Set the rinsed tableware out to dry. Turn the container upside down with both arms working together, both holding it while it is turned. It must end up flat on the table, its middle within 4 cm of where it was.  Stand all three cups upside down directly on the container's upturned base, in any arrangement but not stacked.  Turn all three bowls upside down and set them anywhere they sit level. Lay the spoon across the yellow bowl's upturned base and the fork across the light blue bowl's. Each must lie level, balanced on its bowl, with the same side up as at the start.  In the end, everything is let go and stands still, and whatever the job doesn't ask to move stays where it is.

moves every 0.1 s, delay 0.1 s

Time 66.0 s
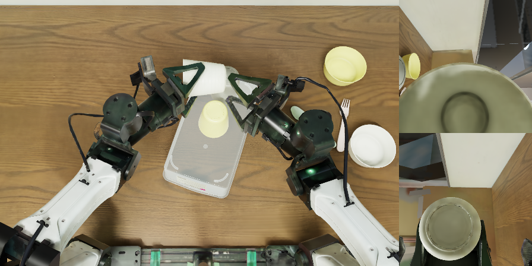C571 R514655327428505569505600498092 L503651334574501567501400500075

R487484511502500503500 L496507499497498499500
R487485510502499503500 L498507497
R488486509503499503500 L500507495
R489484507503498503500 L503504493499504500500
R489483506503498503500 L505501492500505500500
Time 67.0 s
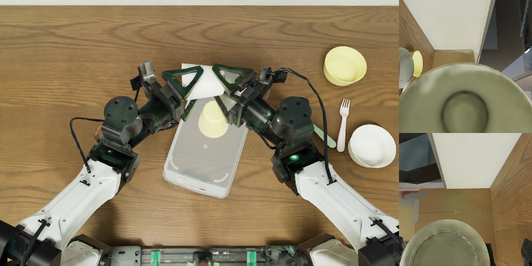C571 R507657333428506569505600496092 L503653333574502567500400504075

R498486501503499503494 L497497503
R498486501503499503500 L497497502
R498486501503499502500 L497497502
R498487501502499502500 L498498502
R498489501 L498500502
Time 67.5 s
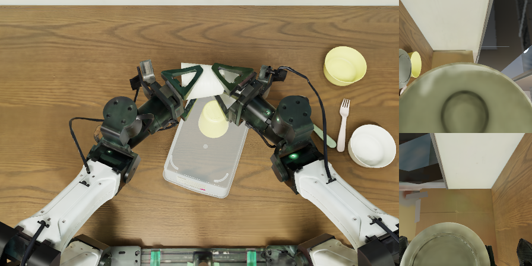C571 R507655334428505569504600498086 L503652333574502567499400503075

R499493500 L499500502
R499497499500499501495
R499498499500499501495
R499498499500499500492
R499498499501499500492
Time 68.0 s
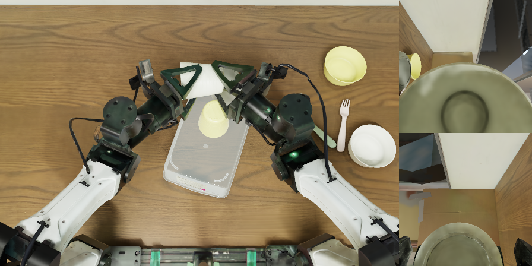C571 R507653334428503569503600498080 L502652334573501568499400503075

R500498499501499500492
R500500499500500500492
R500500499500500500492
R500500499500500500492
R500500499500500500492
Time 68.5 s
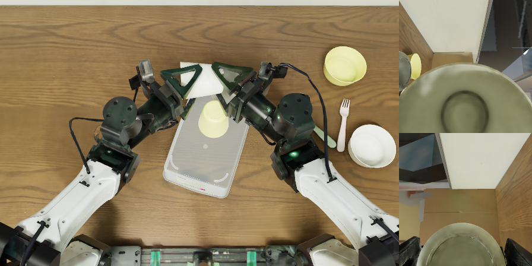C571 R507653334428503569503600498064 L502652334573501568500400503075

R500500499500500500492
R500500499500500500492
R500500499500500500495
R500500499500500500495
R500500499500500500506
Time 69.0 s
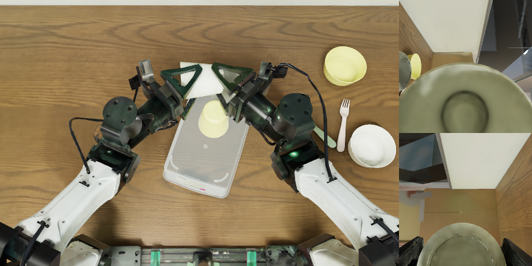C571 R507653334428503569503600499061 L502652334573501568500400503075

hold
hold
hold
L500500500500500500519
L500500500500500500519
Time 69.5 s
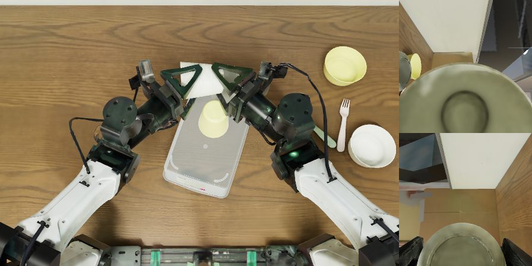C571 R507653334428503569503600499061 L502652334573501568500400503078

L500500500500500500511
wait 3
L490500497
L481500495
L469500489
L462502483
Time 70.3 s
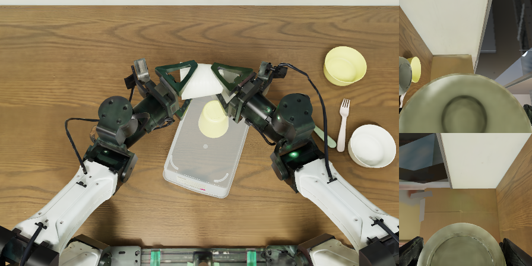C571 R506653334428503569503600499061 L498651334572501570499400502092

L473504484499504501500
R504502499500500496500 L486506485498505501500
R508502499501499491500 L495509487497506501500
R511500495503499485500 L494509488497504501500
R512494493507498482500 L493508490498503501500
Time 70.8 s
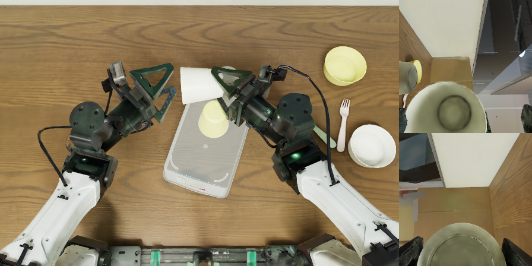C571 R507656332427511568508599493061 L488650332572500570499400501092

R506485489511498479500 L492507490498503501500
R499481487513497476500 L492507490498503500500
R495482487513498475500 L492508490498503500500
R492483487514498474500 L492508490498503500500
R494485489514500473500 L492506490498502500500
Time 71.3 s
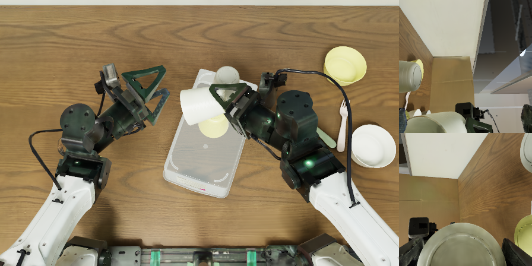C571 R508658323429532563537593494061 L485651331572500570499400501092

R495486491513500473500 L492505490
R496486492513501473500 L492505490498503500500
R497486493513501473500 L492507490497503500500
R498489493513502473500 L493508490497503500500
R498490494513502473500 L493508489497503500500
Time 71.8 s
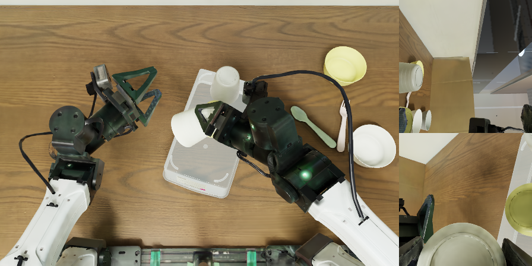C571 R504659313440552561567574503061 L481650330572499570499400500092

R499496495511503473500 L493508490497503500500
R499501497510503472500 L492508490497502500500
R499509500509503472500 L493508490497502500500
R499511501509503472500 L493508490497503500500
R501513503509503472500 L493508491497503500500
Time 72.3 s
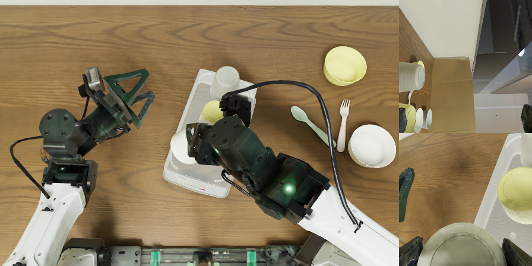C571 R501661305458566562588547511061 L477650329572499570499400500092

R501513505509502472500 L493509490497503500500
R502515507509502472500 L493508490497503500500
R502515507509502472500 L493508490497503500500
R502517508509502477500 L494508490497503500500
R501515509508502483500 L496508490498503500500
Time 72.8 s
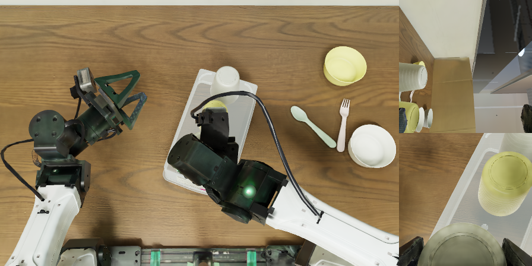C571 R501671303481574565598513514061 L473650328572500570499400500092

R502514509507501486500 L497508491498503500500
R502513507505501489500 L498508492497502500500
R502515506504501491500 L498507492498502500500
R503516505503501493500 L498506492
R503518504502501493500 L498507492
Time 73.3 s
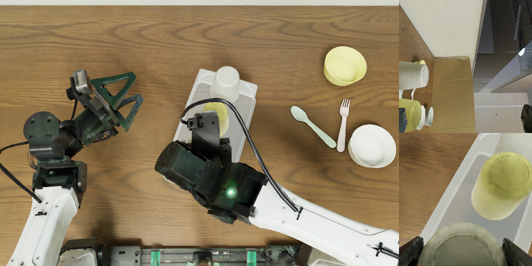C571 R501674304488572568599503514061 L471650327572500569499400501092

R503519504502501493500 L499507492
R502519504502501494500 L499507493
R503519503502501494500 L498507493
R504516503501501494500 L499506493
R504513503501501494500 L500506493
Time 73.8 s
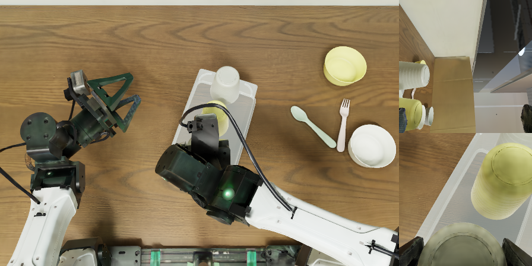C571 R501678304489572568599502514061 L470650327572500569499400501092

R503511503502501494500 L501507493
R503511503502501494500 L501507494
R503510504502501494500 L500507494
R503509504501501494500 L500505495
R503508503501500495500 L500504497
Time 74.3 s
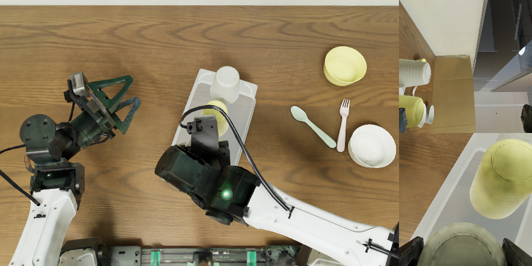C571 R501679304490572569599500514061 L470651326573500568499400501092

R502504502501500497500 L501502498
R501501501
hold
hold
hold
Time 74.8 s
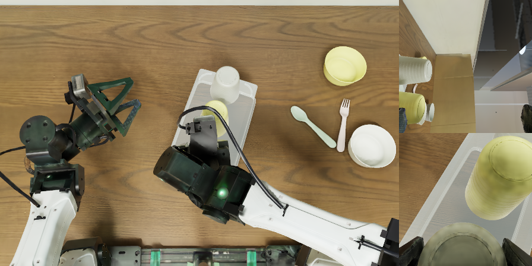C571 R502681305493572570599496513061 L470652325573501568499400502092

hold
R499500500500500500526
R499500500500500500526
R499499500500500501514
hold
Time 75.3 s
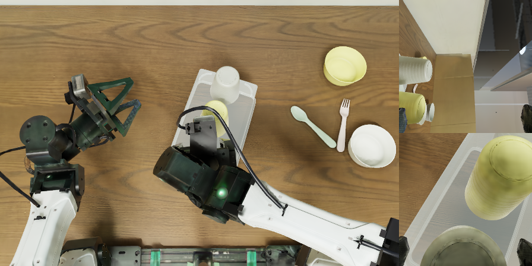C571 R502681305494572570599496513086 L470652325573501568499400502092

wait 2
R500489496
R501479492
R503467489
R503456491501502505500
R515455495500509508500
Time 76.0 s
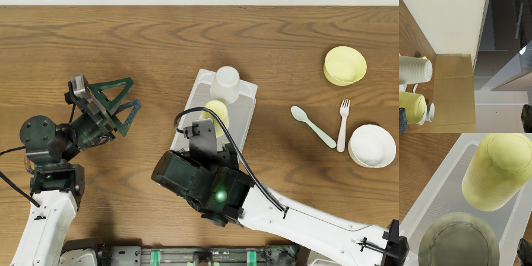C571 R504678301496574567598490516086 L470652325573501568499400502092

R526458499498514510500
R523468502498514511500
R528479507497516512500
R534490509494517511500
R537495509493517510500
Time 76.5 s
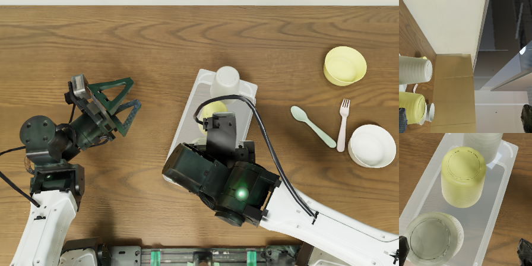C571 R513669301502576565600495503086 L470652325573501568499400502092

R537500508492517510495
R539506507491517509495
R538510505491516507492
R538512504490515507492
R539512504489516507492
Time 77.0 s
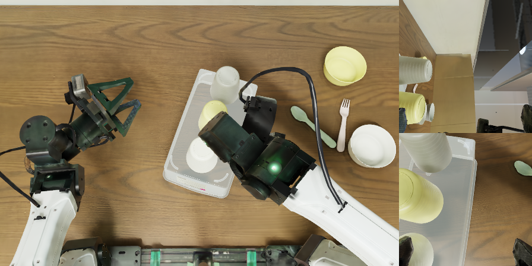C571 R528669306510581558598501480078 L470652325573501568499400502092

R537511503490515507492
R537512502490514508492
R538513502490514508492
R535512502490513507492
R534511502490512507492
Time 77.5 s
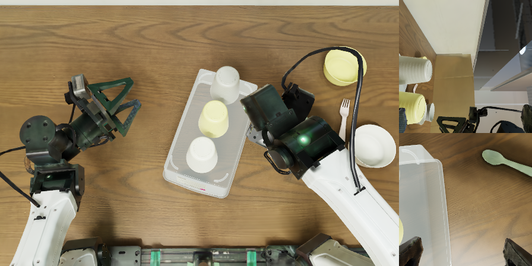C571 R545674311517587545590505457063 L470652325573501568499400502092

R535513503489513507492
R532514504490512506492
R531513506490512507492
R532511508490513507492
R531508509492512507492
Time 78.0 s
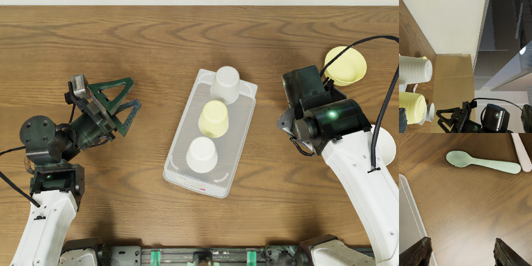C571 R561679313521593531579503439048 L470652325573501568499400502092

R530506511493512508492
R532504512493513508493
R530504512494513508500
R531505512494513507500
R533505512494514508500
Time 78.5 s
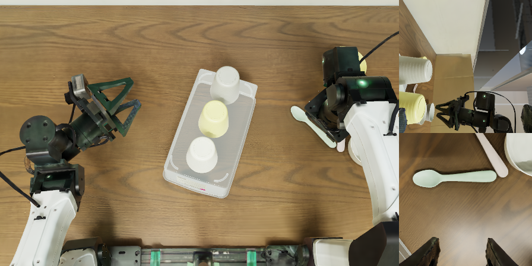C571 R577684318520597514563498423037 L470652325573501568499400502092

R532505512494513507500
R532506512494514507500
R533506513494514507500
R532505513495514507500
R534507512495515507500
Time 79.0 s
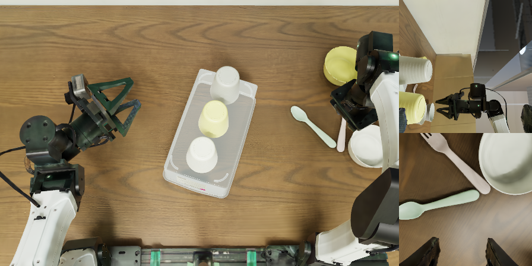C571 R592688322517599500547492412037 L470652325573501568499400502092

R534507512495517507500
R533507512495516506500
R531511511495517506500
R527513510496516506500
R524513508497515505500
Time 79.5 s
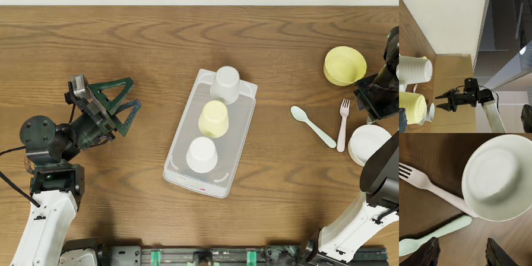C571 R604693326511599488534485407037 L470652325573501568499400502092

R518510505498513505500
R512509503499510504500
R509509502501508503500
R506509501501507503500
R505509500501506503500
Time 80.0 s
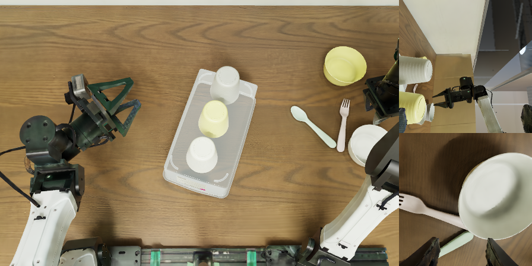C571 R611697327508598483525482405037 L470652325573501568499400502092

R505511500500506504500
R504512499499506504500
R504513499499505504500
R504511499500505503500
R504507499501505503500
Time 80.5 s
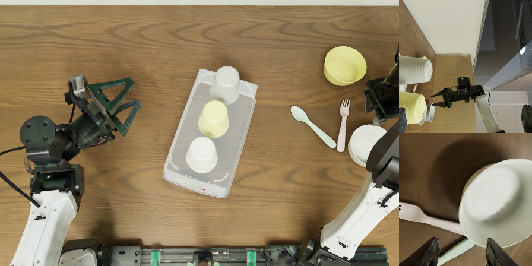C571 R612700327507598482523481405037 L470652325573501568499400502092

R502506498500505503500
R501505497500504503500
R500505497500504503500
R500505497500504503500
R500505497500504504500
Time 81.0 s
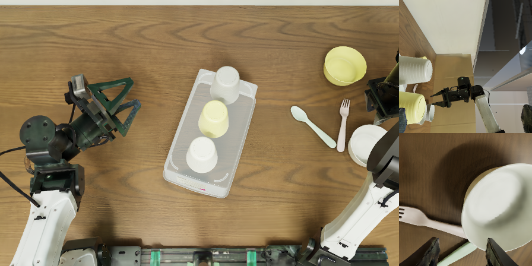C571 R613701328507598483523482404037 L470652325573501568499400502092

R500505497499504503500
R499504498499503502500
R498503499
hold
hold
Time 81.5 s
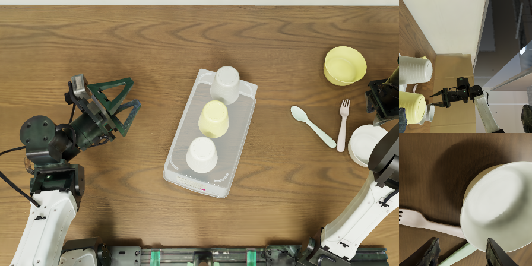C571 R613702327504598483519482404037 L470652325573501568499400502092

hold
hold
R500508499
R500517498
R500525496
R500529495
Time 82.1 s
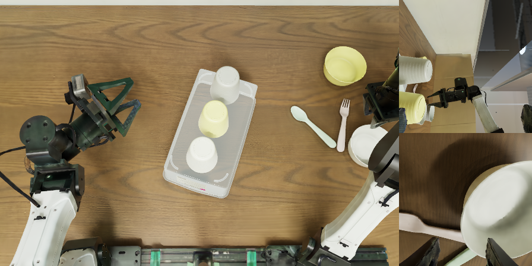C571 R613706327504598483519482403037 L470652325573501568499400502092

R500527494
R501524494
R501519495
R502515496
R502508497500499500495
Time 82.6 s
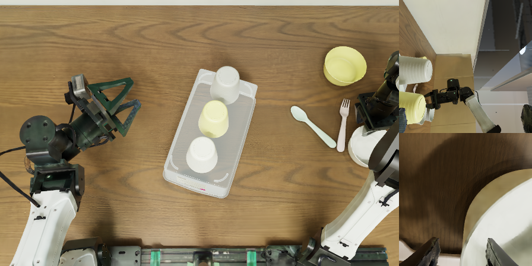C571 R612716325504598483519482403037 L470652325573501568499400502092

R502504499500499500495
R502501499500499500490
R502500500500499500490
R502500500500499500493
R502500500
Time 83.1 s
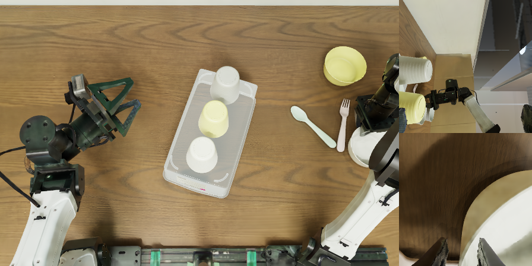C571 R612718324504598482518482403024 L470652325573501568499400502092

hold
hold
hold
R501500501500499500495
R501500501500499500495
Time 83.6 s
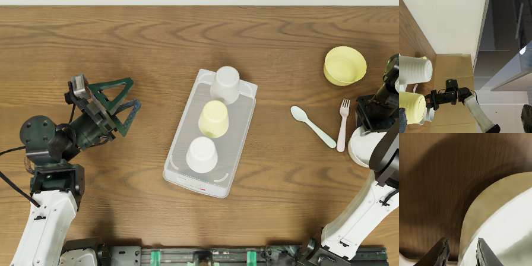C571 R612718324503598482519482403022 L470652325573501568499400502092

R501499501500500500490
R501499502501500500491
R501498502501500499493
R501498502501500500495
R500498502501500500495
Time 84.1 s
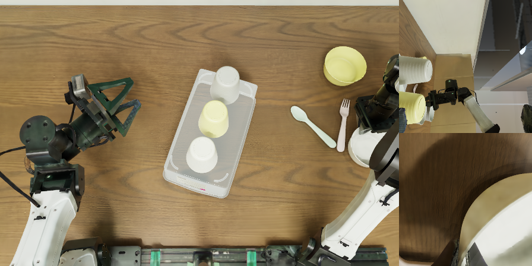C571 R613718324503598482519482404006 L470652325573501568499400502092

R500498502
R500498502
R500498502
R500498502500500500505
R500498502
R500487504502500500500
R498477503503500501500
R493464506509499503500
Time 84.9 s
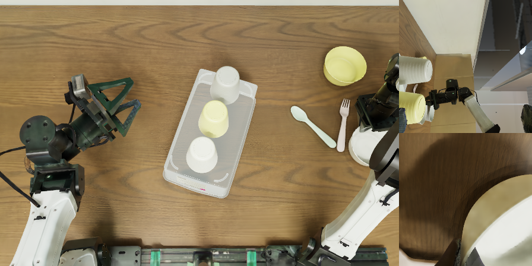C571 R613717325503598483519483403005 L470652325573501568499400502092

R490454510516498505500
R484444516522497506500
R479441518525496508500
R470450520525495510500
R464459521524495511500
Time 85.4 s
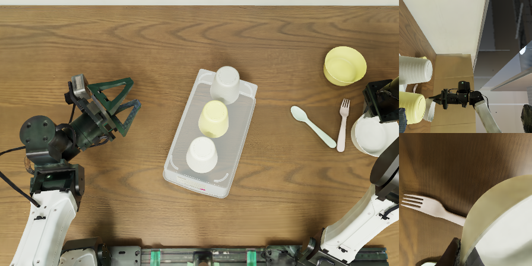C571 R609701331497600505522505403005 L470652325573501568499400502092

R460468521522495512500
R457473523521494512500
R460479517516495510500
R458482517516496511500
R458483519517497511500
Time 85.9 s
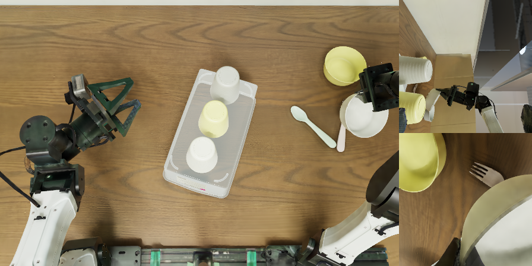C571 R599692342487594532526535410005 L470652325573501568499400502092

R462484514514498510500
R459485514514497511500
R458486517517497511500
R462488513514497510500
R458489511513497511500
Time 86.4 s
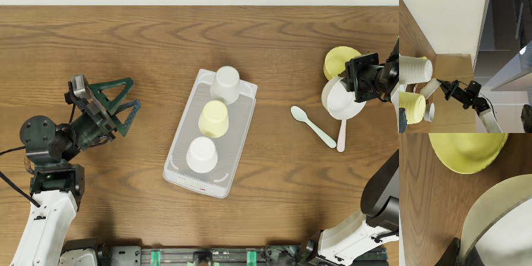C571 R589690353478582553525557422005 L470652325573501568499400502092

R458489516515497511500
R462490511512497510500
R460492510512497511500
R459491514515497512500
R462492510512497511500
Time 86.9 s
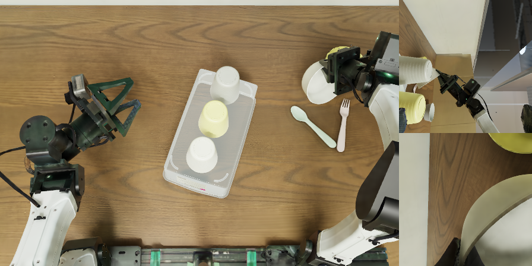C571 R578688363470566569523575438005 L470652325573501568499400502092

R460495508510496512500
R460498512512496512500
R464501509509496510500
R462513509506496511500
R462516513507496512500
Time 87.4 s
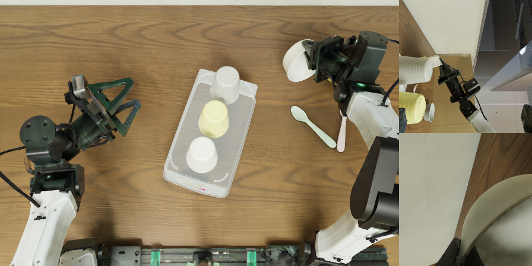C571 R566682373462543582518590461005 L470652325573501568499400502092

R466516510505496511500
R464518509504496511500
R463515513508496511500
R467515510506496509500
R466519512505496510500
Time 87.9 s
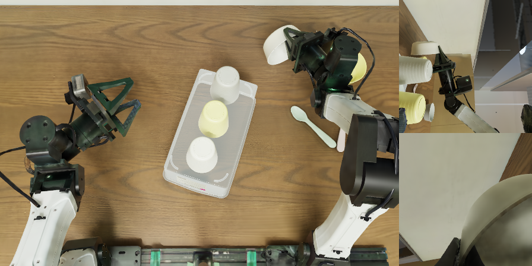C571 R552683382454520586510598483005 L470652325573501568499400502092

R466512518510497510500
R471509516508497509500
R472516517508497509500
R475516519512498509500
R480525516510499508500
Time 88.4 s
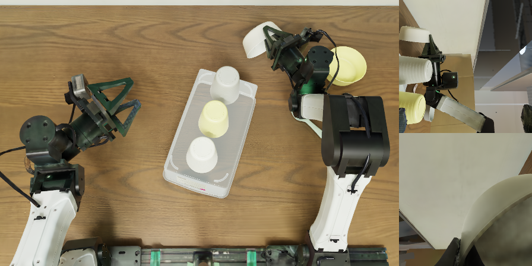C571 R543687389448500586502600501005 L470652325573501568499400502092

R484536509504499507500
R492528502501500505500
R498519498499501503500
R501520491495501502500
R504521486493501501500
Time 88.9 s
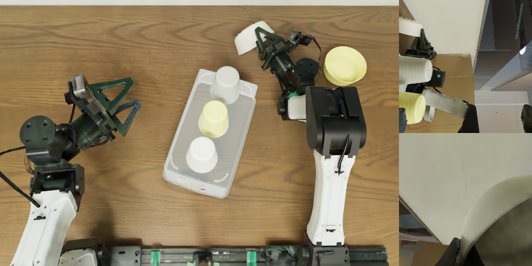C571 R539693391447487584497599513005 L470652325573501568499400502092

R508523480492501500514
R510524477490500499505
R514523474490500499500
R515520471491499499500
R513522469491498498507
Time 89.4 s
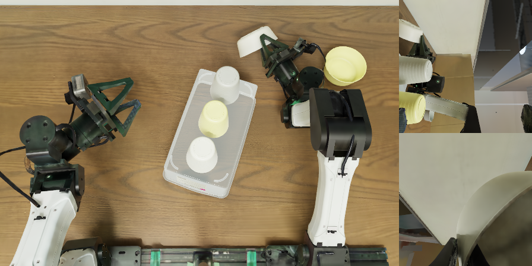C571 R543695385449489585497599512010 L470652325573501568499400502092

R514523469490499498507
R512521472490499497509
R507515475491498496505
R504510481492498496508
R502504485493498495506
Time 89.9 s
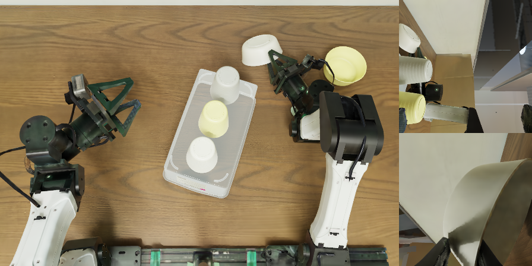C571 R549702376449499586499600501023 L470652325573501568499400502092

R498501493492498494515
R494493501493498492512
R491491505494498490520
R490488510496499489515
R491483510501499492507
